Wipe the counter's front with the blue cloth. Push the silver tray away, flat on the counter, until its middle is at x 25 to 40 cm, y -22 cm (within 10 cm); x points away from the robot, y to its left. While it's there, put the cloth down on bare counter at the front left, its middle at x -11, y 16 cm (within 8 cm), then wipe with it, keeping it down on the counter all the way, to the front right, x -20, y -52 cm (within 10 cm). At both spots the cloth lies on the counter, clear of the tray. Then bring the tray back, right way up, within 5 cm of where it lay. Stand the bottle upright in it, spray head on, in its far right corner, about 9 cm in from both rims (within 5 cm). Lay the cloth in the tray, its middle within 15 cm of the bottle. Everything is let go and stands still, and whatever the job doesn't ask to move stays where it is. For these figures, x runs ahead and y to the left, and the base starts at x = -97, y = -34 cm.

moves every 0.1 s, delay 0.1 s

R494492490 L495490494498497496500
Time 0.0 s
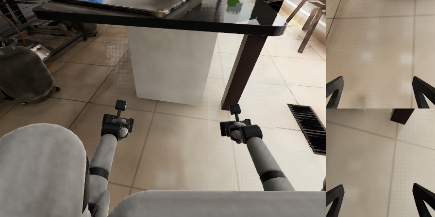C545 R587660380515570570598480499089e575602265 L445655384486566574597524497090e455601267

R487484480 L490479489495493493500
R484482474 L486472487494491492500
R484488471 L487474486494492492500
R484487471e489510472 L488475486494492491500
R483485473e485510473 L489476485494492491500e510502504
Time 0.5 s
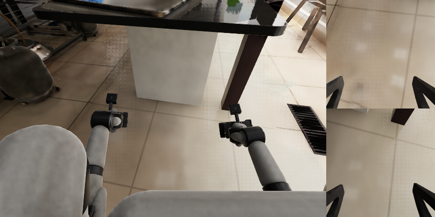C545 R581650371516569571598479499089e574605256 L440644379486573567599513506090e454602266

R482485473 L492473488495492491500e511501508
R483485473 L494471491495493492500
R483483474 L495470493495495494500
R484484473 L494464497496496496500
R485483474e488503478 L497463499496497497500
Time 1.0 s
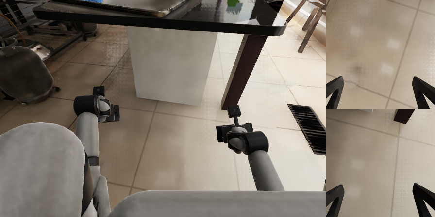C545 R573641359515569571598480499089e569608244 L436632372489582557599502516090e456601270

R485483474e487503479 L498462500496498498500
R485480478498498500460 L500460502497499498500
R488476482498496498460 L496461501496500500500
R494467487498494495460 L493463500499501501500
R497475493498496496473 L496472498495499501500
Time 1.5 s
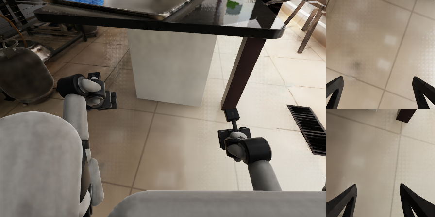C545 R561636347514570570598478502047e561609235 L430619371492584553599499516090e445596275

R498473495498495495489 L497471500498500500500
R498481497498496497500e500468495 L499477498495498499500
R499469499498493495500e509466500 L499472499498500500500
R497478499498495497500 L500478498496499500500
R498470498497493495500 L500473499498500500500
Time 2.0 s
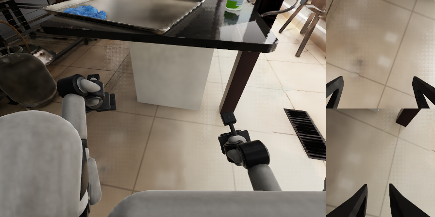C545 R564641349513571569595471511028e570611238 L433624374492586550598499517090e449598279

R500477500498495496500 L500479498496499500500
R500467501498493495500 L501471499497499499500
R499461500497490493500 L500465500500500500500
R500468500498493494500 L500471500499499500500
R501465502498493494500 L500469499
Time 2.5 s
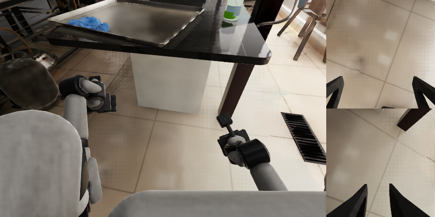C545 R567639344512573567590464523028e581606235 L437624369492587548598500518090e452596275

R499463498495491493500 L498466499500500500500
R500470500497493495500 L499472498498499500500
R501464503499493495500 L499469498
R500463498496491493500 L498465499500500500500
R500470499497493494500 L500472499498500500500
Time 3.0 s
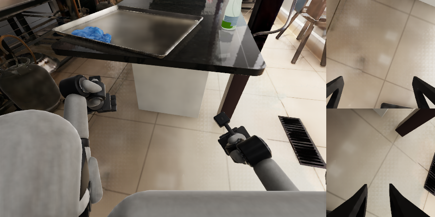C545 R569636346510576564583458536028e592599241 L439622372492587548598499518090e455594277

R502463504499493494500e521453513 L499469499
R500462499496490493500e527447517 L497464499500500501500
R502469500497493494500 L499471499499499500500
R501465502498493494500 L499469498
R498464497496491493500 L498465499500500500500
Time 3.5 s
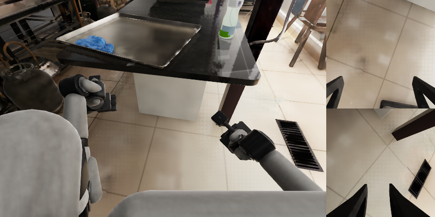C545 R567632347510577563574452547028e599590248 L436620373492587548599499517090e451592278

R502470499498493495500 L500473499498499500500
R504463504499493494500 L498469498
R501462498496491493500e520441520 L498465499500500500500
R502469500497494494500e515448516 L500472498499500500500
R507463505499494493500 L498469498
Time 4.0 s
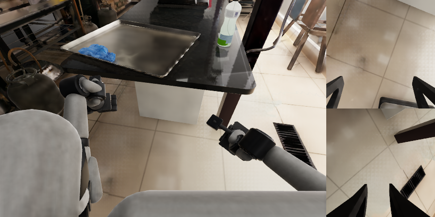C546 R567632345508580560561448560028e609583253 L438621370492587548598499518090e454594276

R501463498496491493500 L497464500501500501500
R501469499497493495500 L499472499499499500500
R504462505499494494500 L499470498
R502461500496491492500 L499465500500500500500
R502469500498493494500e508445515 L499472499498499500500
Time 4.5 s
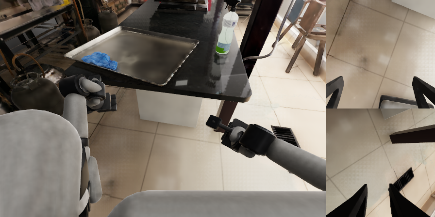C545 R564632341508583555546448572028e610573257 L436621369492587548599499517090e451594274

R507462506500494493500e507442516 L499470499
R503461500496492493500 L499466499498500500500
R500453499495490493500 L502464504500503500500
R503447506499490491500 L501465508500505501500
R498458501498492492500 L504472515502510500500
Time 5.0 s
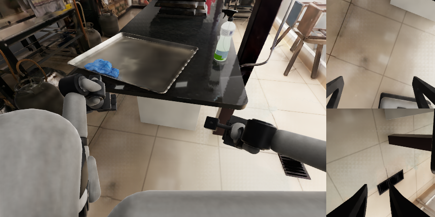C545 R565629344510584554530446579028e615564266 L437623370493587548599499516090e451595274

R493466499498494494500e499460516 L504481518502513501500
R487476498499496496500e495473516 L504488522503515501500
R482481498500497497500 L504490525504517500500
R475488496 L502489526505517500500
R471495492 L500488526505517501500e475460509
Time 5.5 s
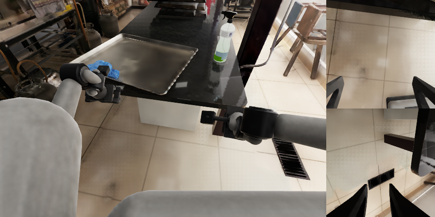C546 R556619343513584553518446582028e609552275 L438619381508585553599498489090e432583278

R469496493 L497490517503509502500
R469494494 L494492507
R469494493 L497495502
R470495493 L497497501
R483495497 L497497501
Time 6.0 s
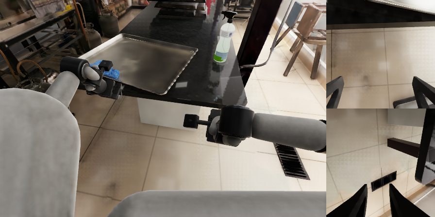C546 R541618338512585552519447583028e601557283 L439617386514583554597499476090e427574281

R483494498 L497497501
R484497495 L497497501
R481496496 L499498501
R488495495 L500497500
R491496493 L504498499e502473497
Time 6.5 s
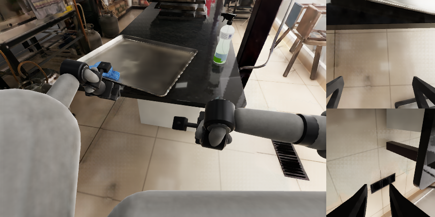C545 R537624341512584553519446582028e598564290 L441623390512583555597501477090e430579284

R491495494 L502498500
R490495494
R491494495
R492496496 L501505500
R492498494 L502507498
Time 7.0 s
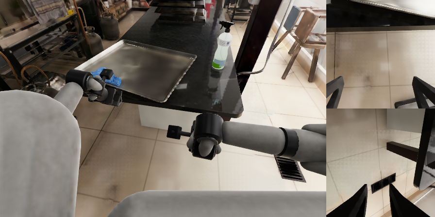C544 R532627340513584552520446582028e593566290 L440625391512583554597501477090e430573285

R492497496 L503504500
R495498495 L501503499
R498497497
R499499498 L500503500
R500500498 L500503500
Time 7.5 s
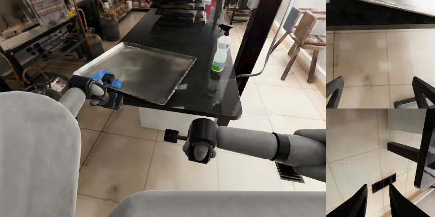C546 R531634336512584553518446582028e592572287 L441633387512583555597500478090e432578280

R499500498
R499499498
R500499498
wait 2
B503504498
B506508497
B509512496
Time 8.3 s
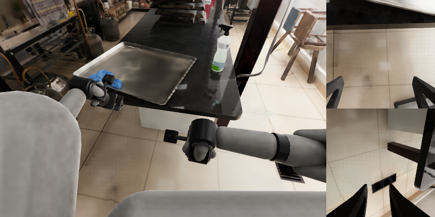C546 R531634336512584552518446582028e592572287 L441634387512583555597500478090e432578280

B511514495
B512515495
B512515495
B512515495
B512515495
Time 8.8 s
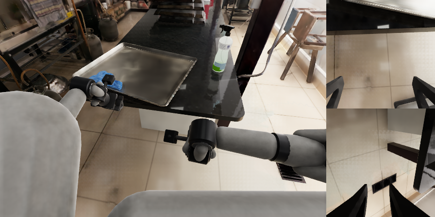C545 R530631338512584552519446582028e591570288 L440631389513583554597500477090e431576283

B512515494
B512515495
B512515495
B512515495
B512515495
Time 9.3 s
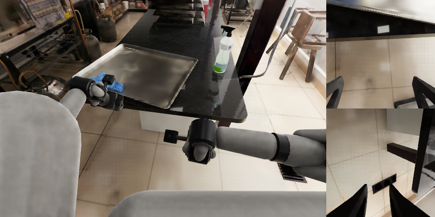C545 R529632336512584552519446582028e590571287 L440632388513583554597500476090e430577282

B512515494
B512515494
B513515495
B513515495
B513516495
